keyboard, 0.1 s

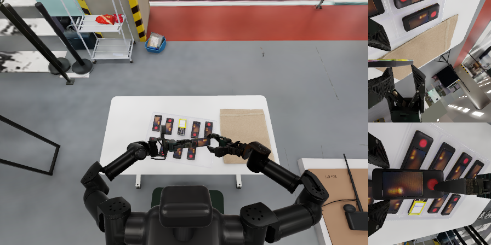R 129 1116 378, -63 66 40, -4 -55 84, 55. L 42 1097 367, 94 26 21, 33 -79 -52, 42. Camera 1243, -1 91 42, 100 2 0

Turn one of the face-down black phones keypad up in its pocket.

R> x7 L> d4 f2 w1 x4
